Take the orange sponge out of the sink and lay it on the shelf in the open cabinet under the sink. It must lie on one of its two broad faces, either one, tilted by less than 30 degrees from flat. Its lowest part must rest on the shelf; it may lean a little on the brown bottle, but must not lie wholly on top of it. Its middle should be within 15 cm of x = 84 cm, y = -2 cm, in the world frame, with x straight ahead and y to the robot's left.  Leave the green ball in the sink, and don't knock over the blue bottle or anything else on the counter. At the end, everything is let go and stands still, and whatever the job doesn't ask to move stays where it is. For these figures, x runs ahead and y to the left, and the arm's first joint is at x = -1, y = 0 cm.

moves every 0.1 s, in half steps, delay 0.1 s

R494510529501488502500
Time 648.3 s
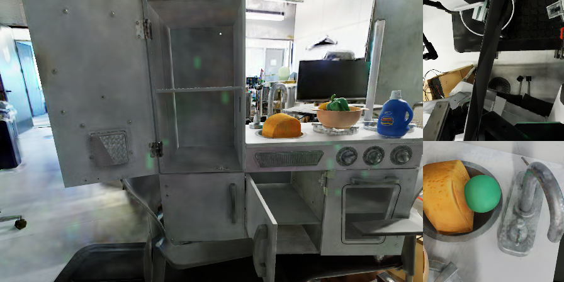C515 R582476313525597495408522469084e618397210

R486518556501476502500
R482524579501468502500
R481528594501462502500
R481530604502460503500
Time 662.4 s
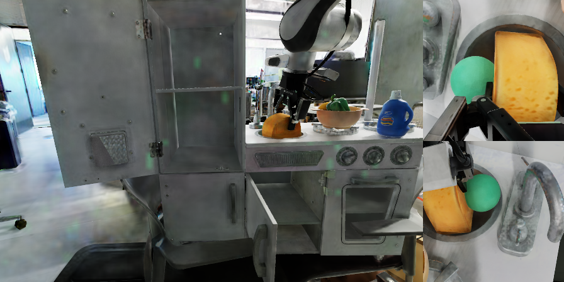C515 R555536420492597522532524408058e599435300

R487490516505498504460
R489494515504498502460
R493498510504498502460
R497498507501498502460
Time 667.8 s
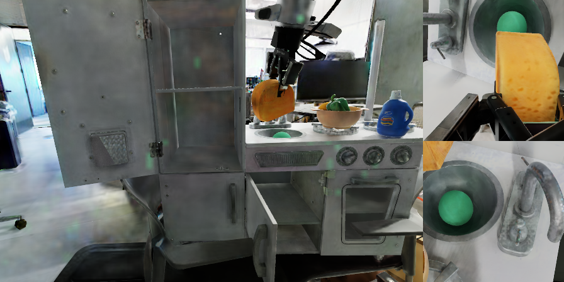C515 R544510407492594533520534408045e598415283

R524520375519528496490
R521520375520528498490
R518512401514520500490
R516518405516520501490
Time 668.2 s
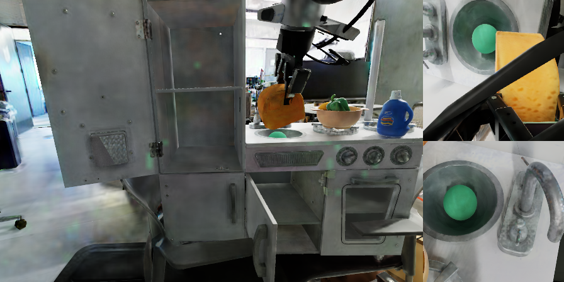C515 R546514390499591542506542410045e597407271

R517524410518520502490
R514532409521520502490
R510550410521518502490
R510562417523516501490
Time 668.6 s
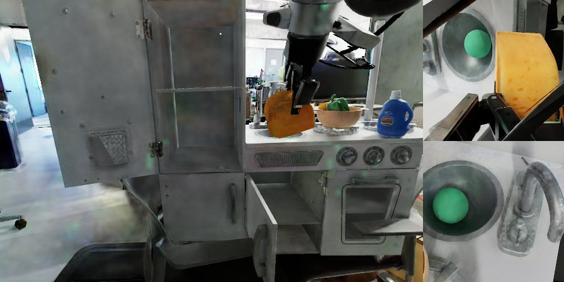C515 R548518382504587550497550413045e596404266

R509556433520512503490
R507564448520508503490
R506572464520504501490
R504562478516502501490
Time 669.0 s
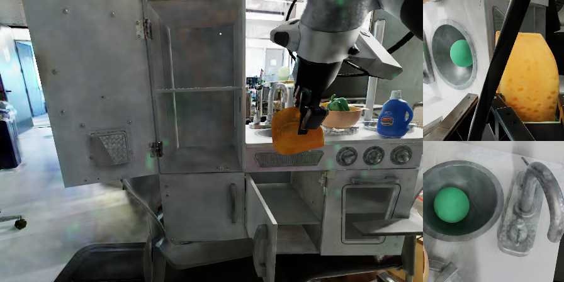C515 R549527372508581559491559420045e594404264

R501574487514500500490
R500582497516498498490
R499592506520498498490
R499598516522498497490
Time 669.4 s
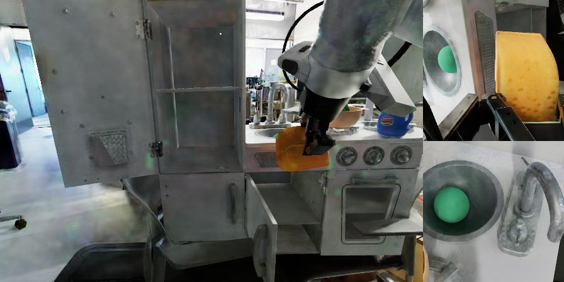C515 R551538368508576564490565424045e588407266

R496598522524496495490
R490598524524496495490
R486596529525494497490
R485596535525492497490
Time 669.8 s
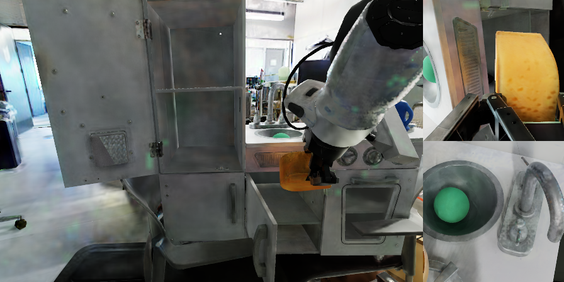C515 R553553367509570571491571431045e581414272

R485594545523492498490
R487594554522490499490
R487586561520490501490
R487576561517490500490
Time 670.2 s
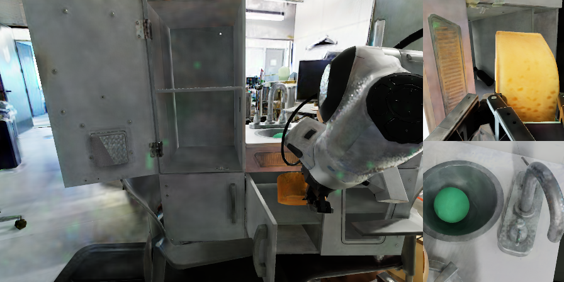C515 R553567372508561579494579439045e573424280

R484562558513490501490
R482542544510492500490
R482532540508492501490
R483526534508492501490
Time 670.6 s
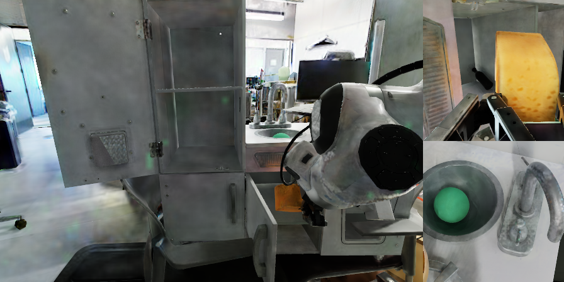C515 R553575377507558581496581442045e571432285

R484524533510492503490
R486524529508492501490
R487524526508492501490
R486522525508492501490
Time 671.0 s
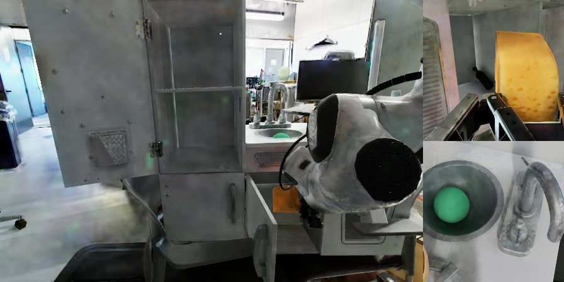C515 R553578380506557582497582443045e570436287

R486520525508494501490
R486520525507494503490
R485516520507494503490
R486512518506494501490
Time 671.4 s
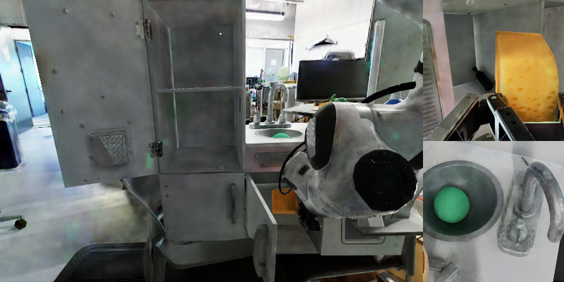C515 R553580382505556583497583445045e569438288

R486508515506494501490
R486504512504494502490
R485502510504494502490
R487502509504494502490
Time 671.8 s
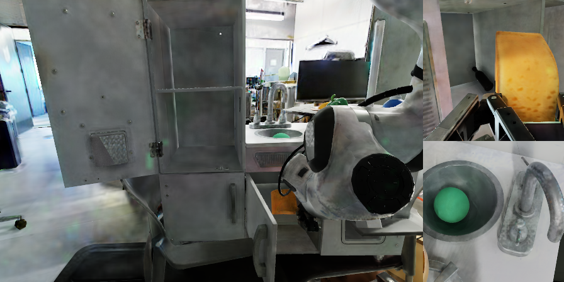C515 R553581383505555583498583445045e569439289

R491504509
R495504506
R497504502
hold
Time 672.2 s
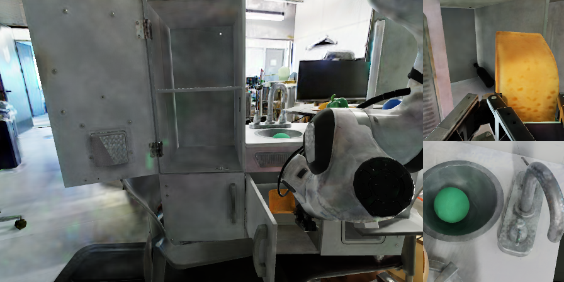C515 R552581384503554584498584446045e570440290

hold
hold
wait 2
R502508528504500499490
R502520555509500499490
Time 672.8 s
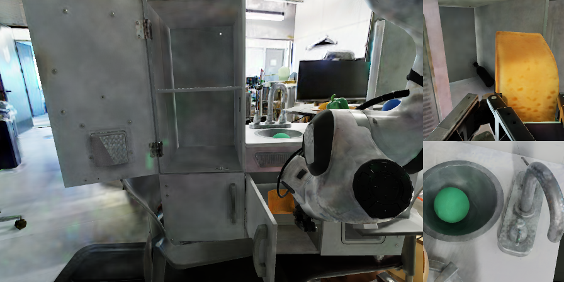C515 R551581384502554584498584446045e570441290

R502524558509500499490
R504536571509498499490
R502542579510498497490
R500536569509498499490
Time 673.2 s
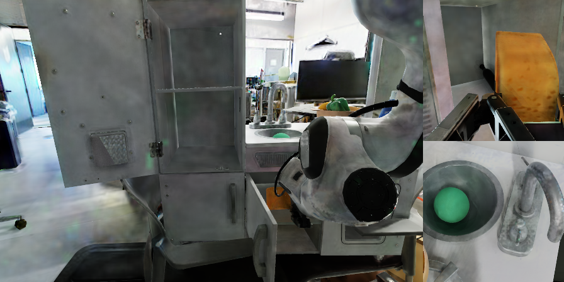C515 R552583392502549587498587451045e570446293

R499538574509498499490
R496538574509498499490
R495532565509498499490
R496530560509498499490
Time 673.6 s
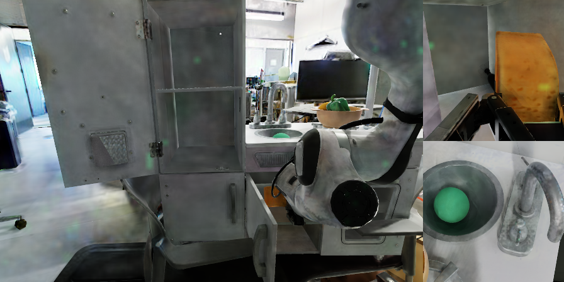C515 R552588402502545589498589455045e571455297

R495528552508498497490
R494526546506498498490
R495522538
R494518533
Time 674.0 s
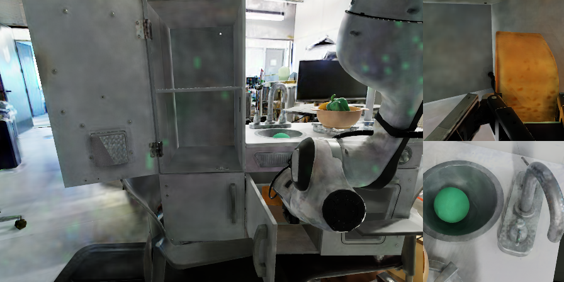C515 R553591410502542591498591459045e572462300

R495514528502498496490
R496514525
R496514522
R495514521501498494490
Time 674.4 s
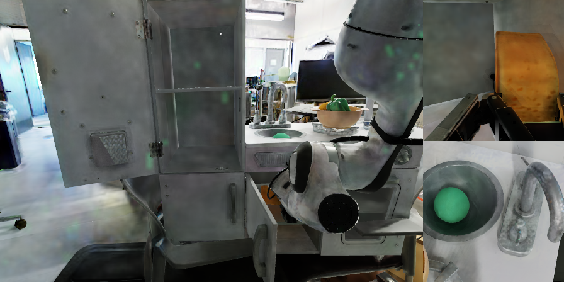C515 R552592414501539592497592461045e573467301

R497514520501498494490
R496512515500498493490
R497510510498498494490
R496508505498498494490
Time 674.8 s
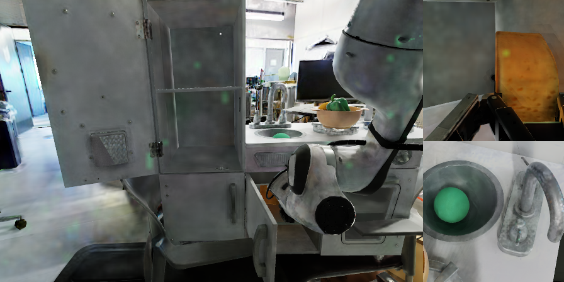C515 R552594416501538592497592462045e573469301

R497506502498498494490
R498504501498498494490
R497504500498498494490
R500504500
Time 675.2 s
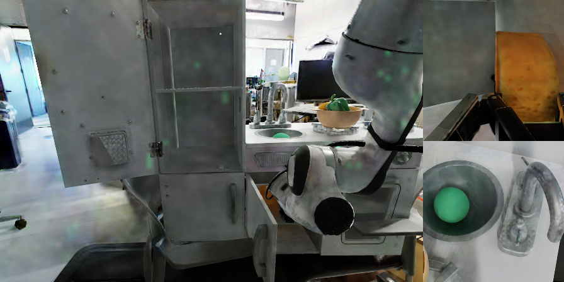C515 R552594417501538593498593462045e573470301

hold
hold
hold
R500502497497500500539
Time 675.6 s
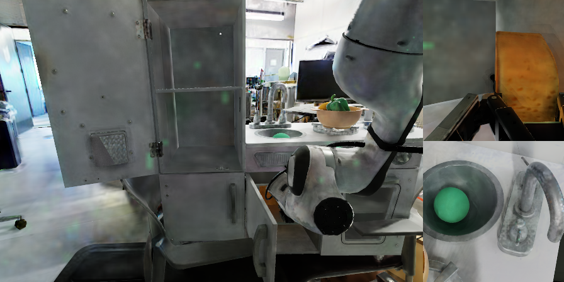C515 R552594417501538593500593462045e574471302

R499502496497500500539
R499500496498500501539
R499500496498500501533
R499500496498500501524
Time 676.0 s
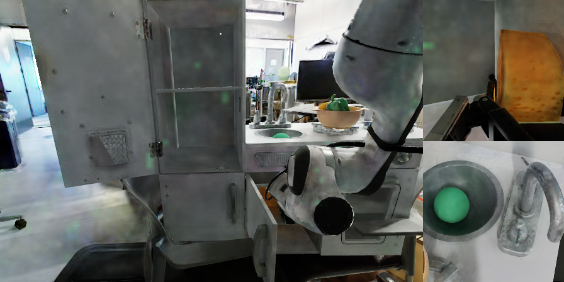C515 R552595416501539592500592461069e574471302

R501498494498502501515
R500498490498502501507
R501498487
R502498469
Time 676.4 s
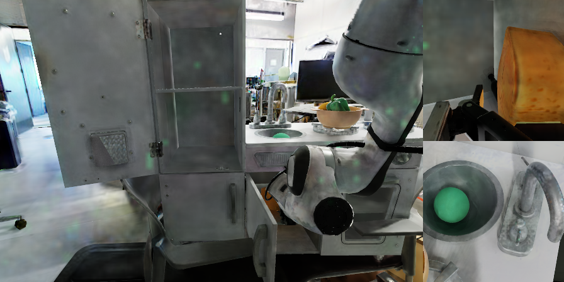C515 R551595416501539592500592461084e574471302

R502498452496502501500
R505494438494502499500
R506482432494502499500
R506472439
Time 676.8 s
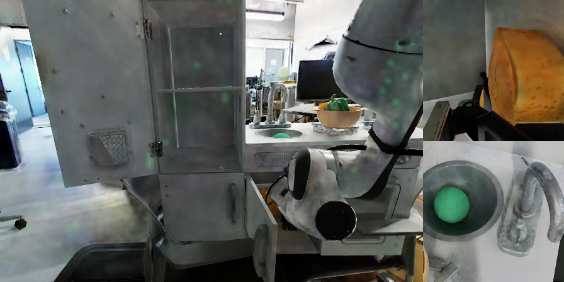C515 R551598412501542591500591458084e573470301

R505462445497502502500
R508460453497502502500
R509460457e482440478
R508464460498502501500e482446478
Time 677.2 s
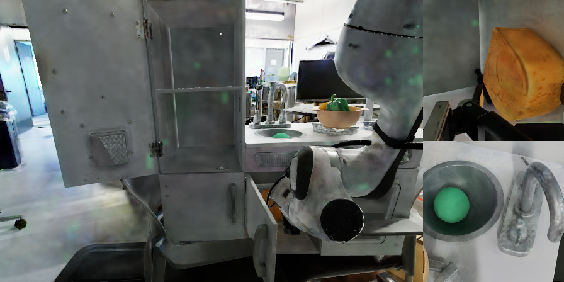C515 R551596406501545589501589455084e572465300

R507466461497502502500
R509468464
R512468465497504502500
R512472469
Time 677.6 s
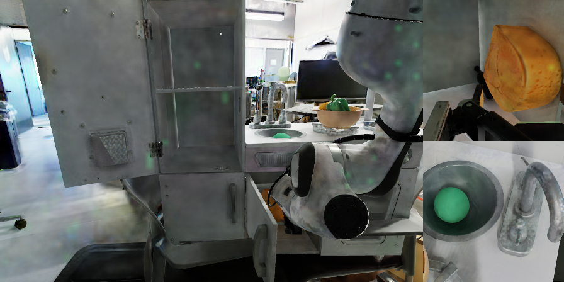C515 R550595403501546589502589454084e572461299

R511474475
R511476480
R510480483
R510480483
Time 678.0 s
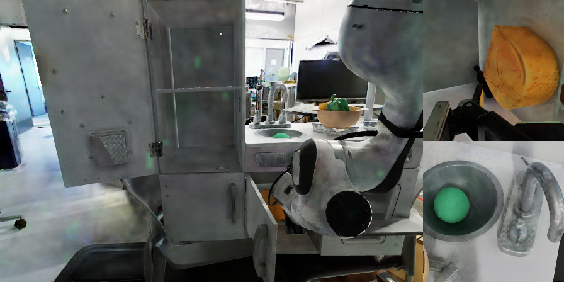C515 R551594401501547588501588453084e572459299

R508482484
R506486488
R504492492
hold
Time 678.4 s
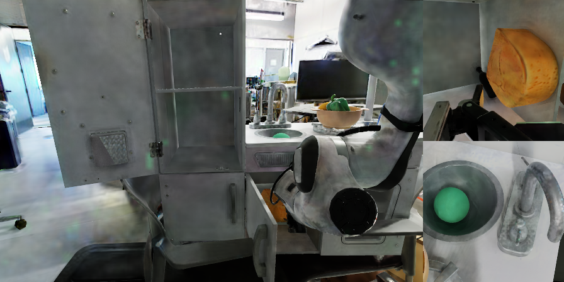C515 R551591399502547588500588453084e570457297

hold
R501504504
R499504506
R499504506
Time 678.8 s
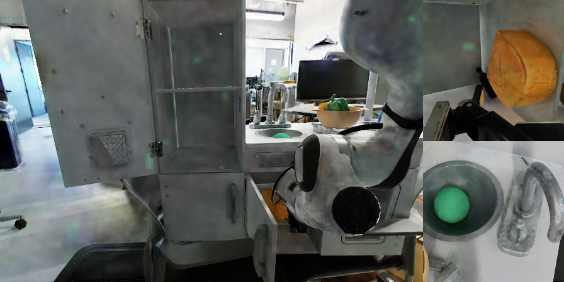C515 R552591399502548588500588452084e570456297

R499504506
R499504506
R499504506
R499504506
R499504506
R499504506
R499504506
R499504506
R500504503
R500504503
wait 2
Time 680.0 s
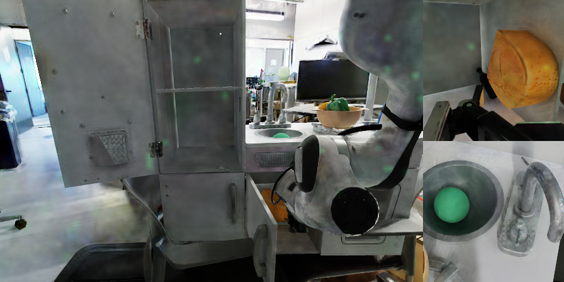C515 R552591399502547588500588453084e570456297

hold
hold
hold
hold
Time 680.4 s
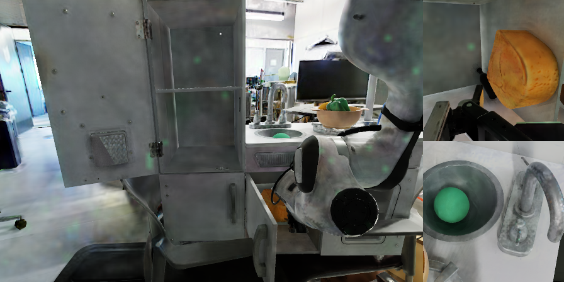C515 R552591400502547588500588453084e570457297

done
